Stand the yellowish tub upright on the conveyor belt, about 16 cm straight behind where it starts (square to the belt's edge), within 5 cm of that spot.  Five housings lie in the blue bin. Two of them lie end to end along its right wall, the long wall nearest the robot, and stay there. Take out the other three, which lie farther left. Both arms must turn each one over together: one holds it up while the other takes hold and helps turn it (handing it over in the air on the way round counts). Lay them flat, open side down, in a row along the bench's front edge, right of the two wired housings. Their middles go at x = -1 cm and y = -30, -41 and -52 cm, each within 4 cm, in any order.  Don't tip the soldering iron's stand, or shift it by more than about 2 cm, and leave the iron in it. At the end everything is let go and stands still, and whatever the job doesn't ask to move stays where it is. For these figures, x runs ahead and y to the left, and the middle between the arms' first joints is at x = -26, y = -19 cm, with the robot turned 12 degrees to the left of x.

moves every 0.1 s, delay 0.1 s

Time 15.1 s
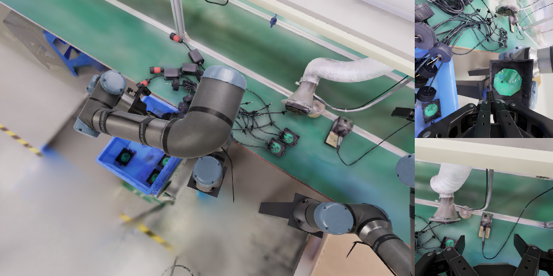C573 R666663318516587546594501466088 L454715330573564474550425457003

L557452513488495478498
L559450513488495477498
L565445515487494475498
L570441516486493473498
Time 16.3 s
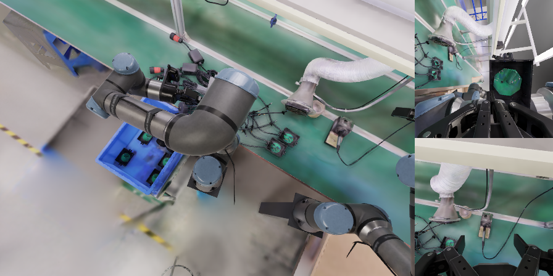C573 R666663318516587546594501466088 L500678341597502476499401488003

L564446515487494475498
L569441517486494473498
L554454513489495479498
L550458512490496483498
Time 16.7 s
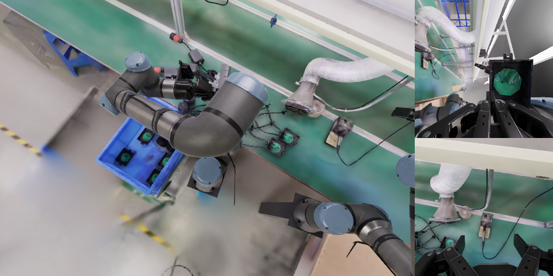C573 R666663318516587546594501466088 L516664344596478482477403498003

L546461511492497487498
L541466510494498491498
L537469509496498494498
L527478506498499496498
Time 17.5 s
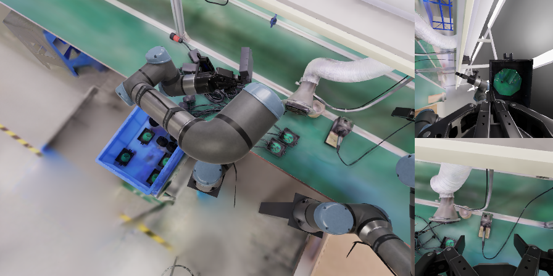C573 R666663318516587546594501466088 L532650348592463488463407504003

hold
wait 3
R495499505501500502500
R481497520503499506500
R458493541506497513500
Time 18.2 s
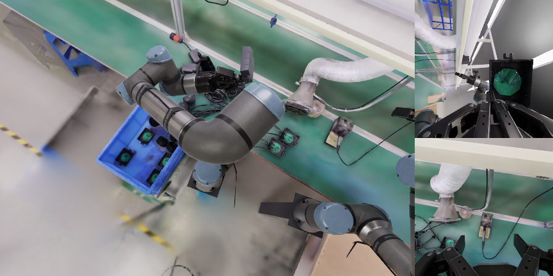C573 R666663319516587546594501466088 L533650349592463488463407504003

R429488565509494522500
R398482585511491531500
R412485571509492527500
R388480578508490533500
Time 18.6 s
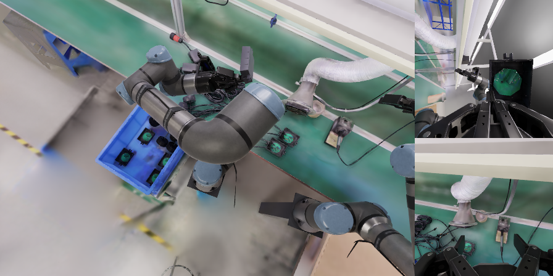C573 R651661332500585552594518470088 L533650349592462488463407504003

R414484556505492524500
R387478563505489531500
R359472563503485538500
R381477550502487532500
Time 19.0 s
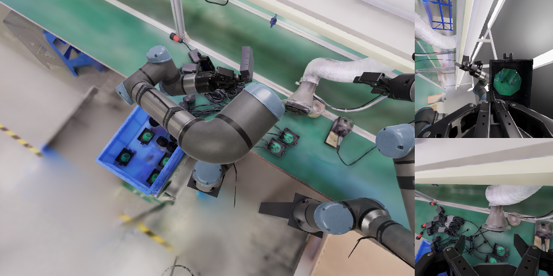C573 R631657346479581555590538478088 L532650349592463488463407504003

R358472546499483537500
R394479530498487527500
R374475524495483532500
R359472514492479535500
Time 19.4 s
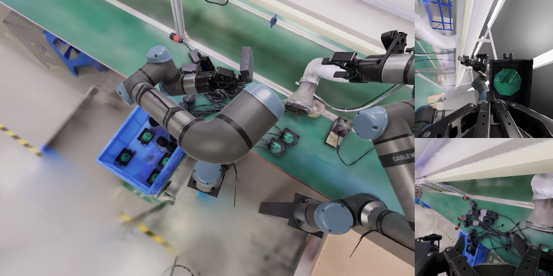C573 R599651359451570552577563488088 L532650349592463488463407504003

R384477508493482528500
R376476498491479529500
R380478488489477528500
R384479480488476527500
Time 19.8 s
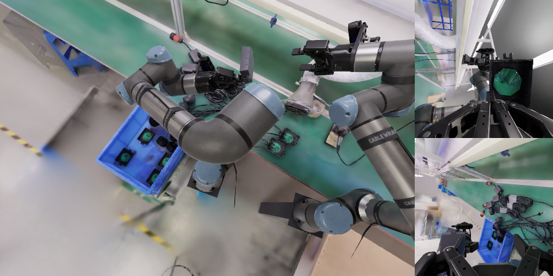C573 R566645362425555537557582495088 L532650349592462488463407504003

R398482476488477523500
R422487478490482518500
R449492484493488511500
R471495490496493506500
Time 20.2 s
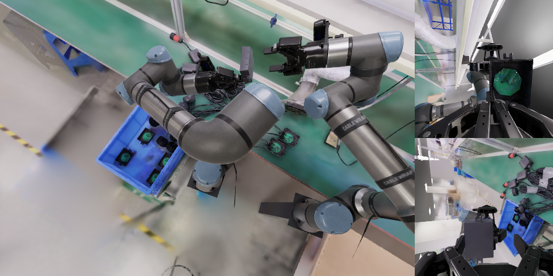C573 R541640357411541518541591496088 L532650349592462488463407504003

R485498495498496503500
R493499498
R496499499
R498500500
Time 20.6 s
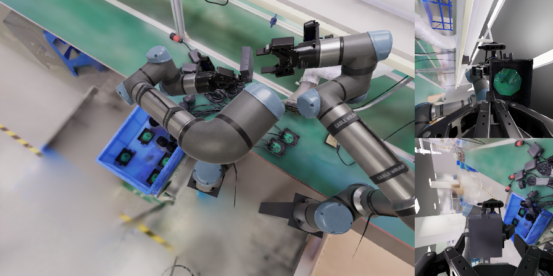C573 R536640355408538513538593495088 L532650349592462488463407504003

hold
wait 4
R491502501
R474507502
R465510502
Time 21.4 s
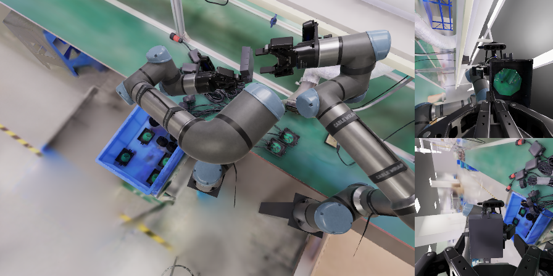C573 R535640355408538512537593495088 L532650349592462488463407504003

R469509502
R478506501
R487504500
R494502500
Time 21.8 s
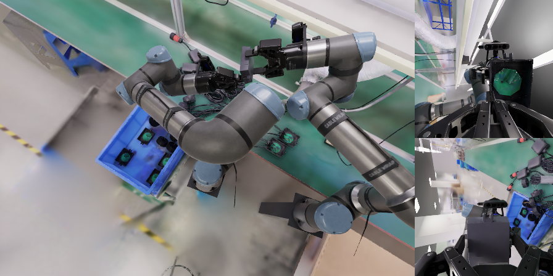C573 R528642356408538512537593495088 L532650349592462488463407504003

R497501500
hold
hold
hold
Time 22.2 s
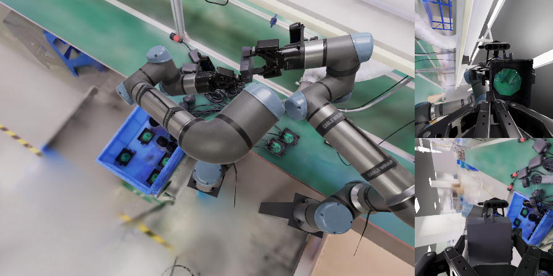C573 R527642356408538512537593495088 L532650349592462488463407504003

R500500500500500500460
R501500500500500500460
R501500500500500500460
hold
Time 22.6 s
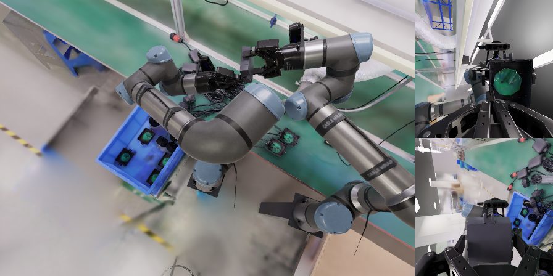C573 R527642356408538512537593495081 L532650349592462488463407504003

R501500500501499500460
R500500500501499500460
R500500500501499500460
R500500500500500500460
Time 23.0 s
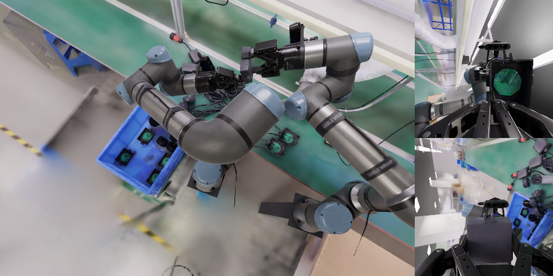C573 R527642356408538512537593496074 L532650349592463488463407504003

hold
L500500500500500500540
L500500500500500500540
L500500500500500500540
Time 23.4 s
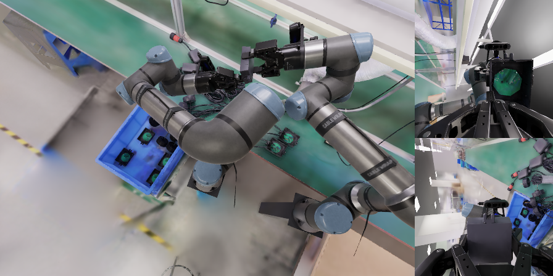C573 R527642356408538512537593496074 L533650349592463488463407504003

L500500500499500500540
L500500500499500500530
L500500500499500500514
hold
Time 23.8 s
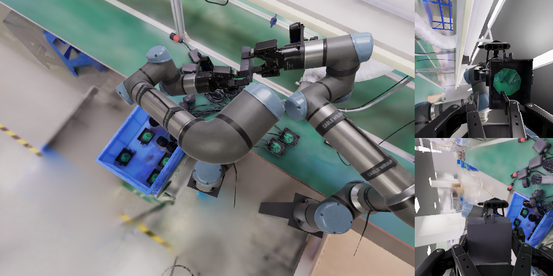C573 R527642356408538512537593496073 L533650349592462488463407505043

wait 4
L500502499
L498506499502500501500
L494513497505501503500
L490522496508501505500
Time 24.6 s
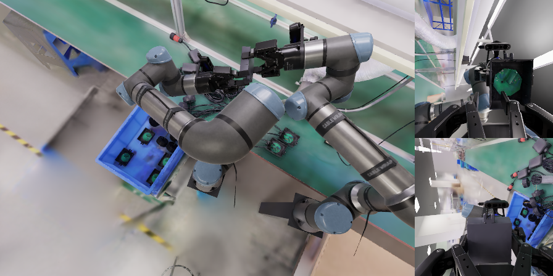C573 R527642356408538512537593496073 L532650349592462489463407505044

L485532494511501508500
L480543494513501510500
L475553493515502513500
L469563492517502515500
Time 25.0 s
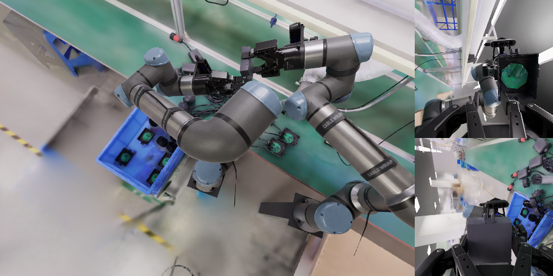C573 R527642356408538512537593496073 L529657347594469485469405497044

L463572492519503517500
L457580492520503520500
L450587492521504523500
L443594493521504525500
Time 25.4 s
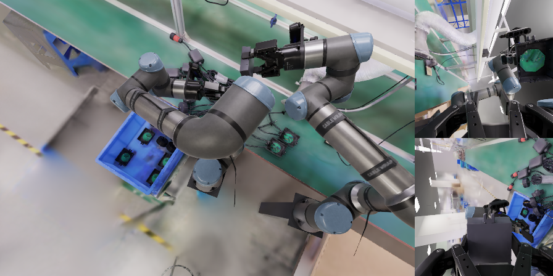C573 R527642356408538512537593496073 L521673345597485480482403483044

L435599494520504528500
L427602494519504530500
L419604495518504532500
L435579496513503525500
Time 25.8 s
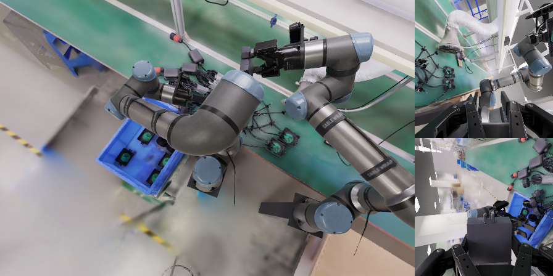C573 R527642356408538512537593496073 L509693344597507476500405469044

L429579496512503526500
L423578495511503528500
L411583494511503531500
L400585492510503534500
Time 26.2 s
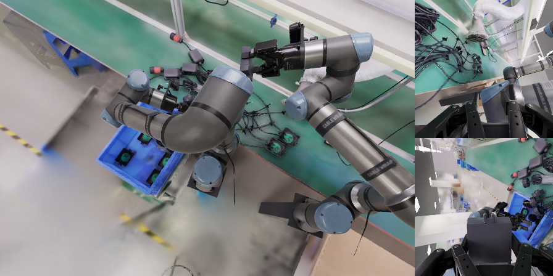C573 R527642356408538512537593496073 L490716342590535476523413457044

L420565493507502527500
L416561492506502528500
L412557489505501528500
L404557487504501530500
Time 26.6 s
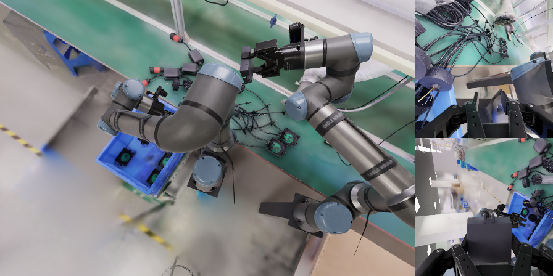C573 R527642356408538512537593496073 L469734341578558478543424450044

L398555484503500532500
L397550481502499532500
L400543479501499531500
L407536478500498529500
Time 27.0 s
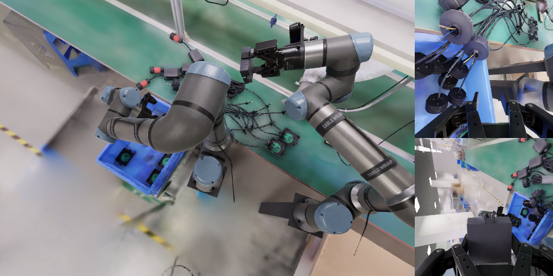C573 R527642356408538512537593496073 L445747337560577480560439448044

L415528478499498526500
L425522479499498523500
L437516481498498519500
L450512484499498515500
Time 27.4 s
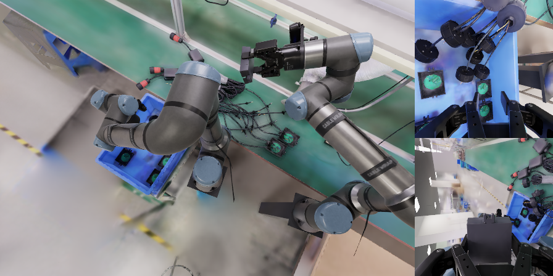C573 R527642356408538512537593496073 L424755332542589481573454450044

L464508488499499511500
L477505492499499507500
L487503495499500504500
L493502497
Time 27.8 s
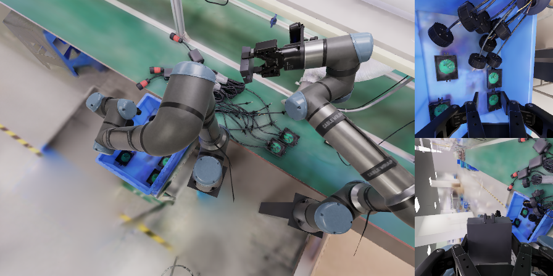C573 R527642356408538512537593496073 L415757329533592480578462451044

L497502499
L498501499
hold
hold
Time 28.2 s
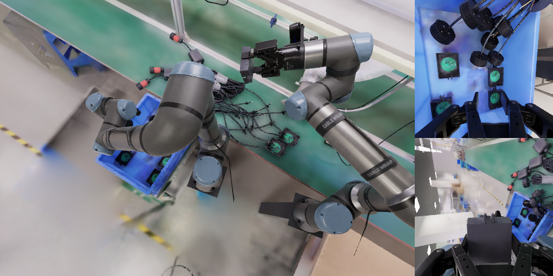C573 R527642356408538512537593496073 L414757328532593480579462451044

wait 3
R509504503500502499490
R533516508501506494490
R571535515501513488490
R617559515502521479490
R604553512501519481490
R640574501500523474490
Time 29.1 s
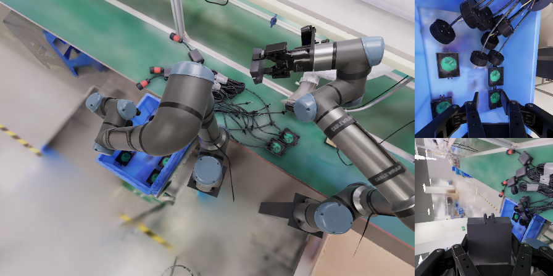C573 R537647359412543518543590494073 L413757328532593479579462451044

R608558496499517480490
R646582478497521472490
R614565478497515478490
R586550481497511483490
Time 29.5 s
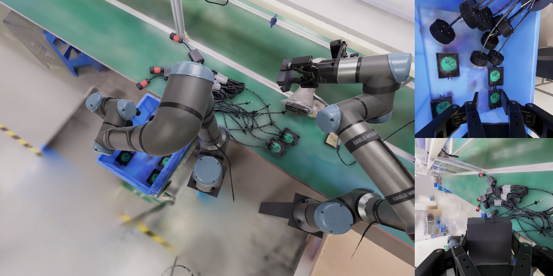C573 R571665359428561534559579484073 L413757328532593479579462451044

R618572458494514476490
R593558463495511481490
R637589428490515472490
R609572438491511477490
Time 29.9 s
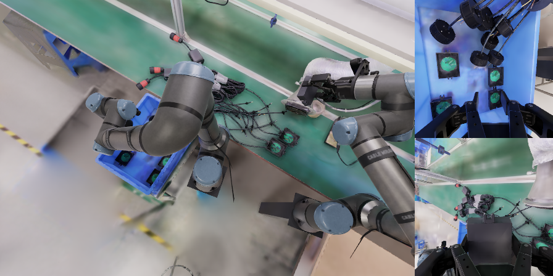C573 R596680352444573539570567474073 L413757328532593480579462451044

R582556450493508483490
R604576418487509477490
R580559433489507483490
R607586390482508476490
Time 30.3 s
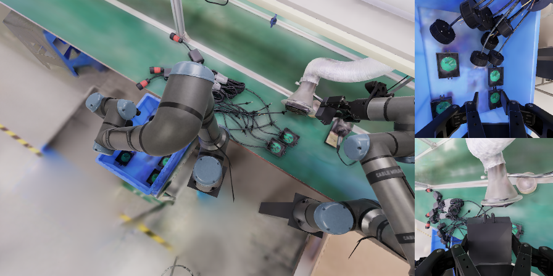C573 R621697337462585537578551463073 L413757328532593480579462451044

R583568409485506481490
R561551429489504486490
R568564401484504483490
R550549422487503487490
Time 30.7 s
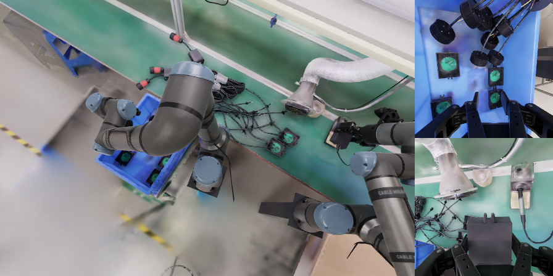C573 R641712318477593529582534454073 L413757328532593480579462451044

R561566388481503484490
R546552411485502488490
R546559393481502488490
R540557394481501489490
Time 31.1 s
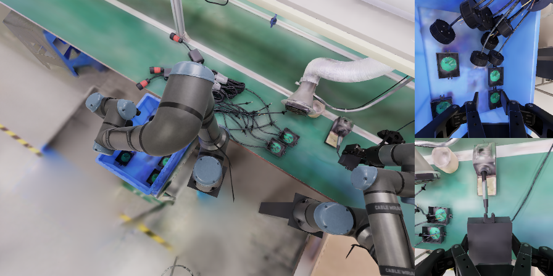C573 R656727294491598516584516448073 L413757328532593480579462451044

R531548407483501491490
R521535432487500494490
R512521457492500497490
R506512477495500498490
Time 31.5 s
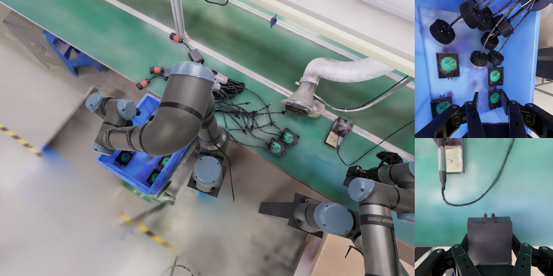C573 R664737274498600504584503446073 L413757328532593480579462451044

R502506488
R501503494
R500502497
hold
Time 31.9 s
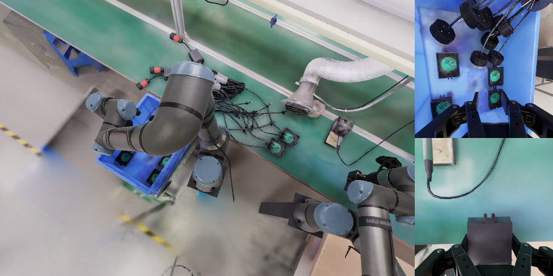C573 R665740268500600500584500446073 L413757328532593480579462451044

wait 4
R500503502
R501514505
R502530507
R502547508
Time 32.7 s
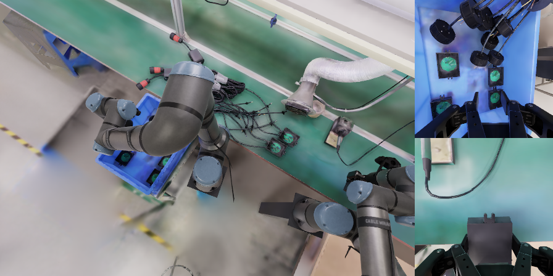C573 R665742268500600499584499446073 L413757328532593480579462451044

R501560506
R500567501
R498566495
R497559491
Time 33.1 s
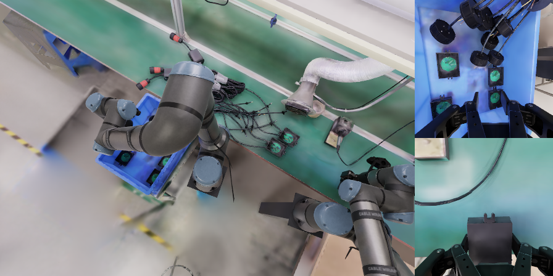C573 R666752270500600499584499446073 L413757328532593480579462451044

R496545490
R497530492
R498517494
R499509497
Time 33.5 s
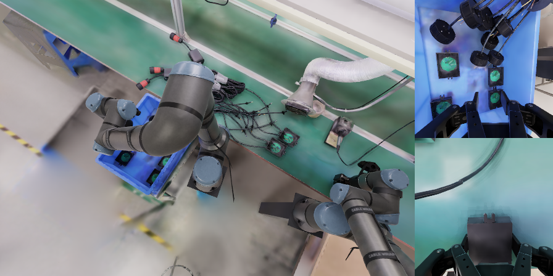C573 R665766268500600499584499446073 L413757328532593480579462451044

R499504498
R500502499
hold
hold
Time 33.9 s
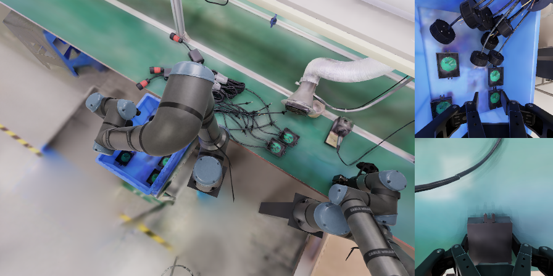C573 R665768268500600499584499446073 L413757328532593480579462451044

R500500500500500500514 L500500500500500500480
R500500500500500500514 L500500500501500500480
R500500500500500500514 L500500500501500500480
R500500500500500500514
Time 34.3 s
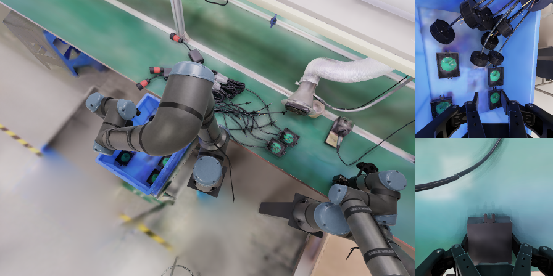C573 R665768267500600499584499446074 L413757328532593480579462451039

R500500500500500500513 L500500500500500500491
hold
hold
hold
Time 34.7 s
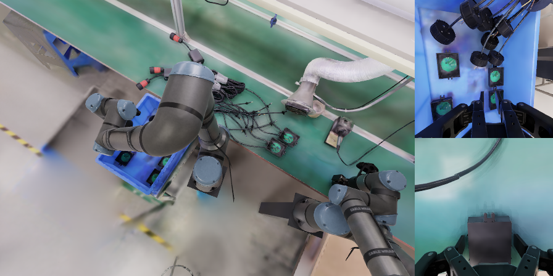C573 R665768267500600499584499446087 L413757328532593480579463451024

L499503501
L497510502501500501500
L493521505502500503500
L490534507504500505500
L488546509505500508500
L486556511507500510500
L486562512508500511500
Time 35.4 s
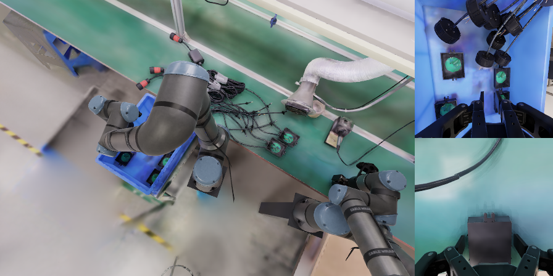C573 R665768267500600499584499446087 L411764330528594482580467450024

L487566512508500512500
L489566512509500513500
L492564512509500513500
L495559511509500513500
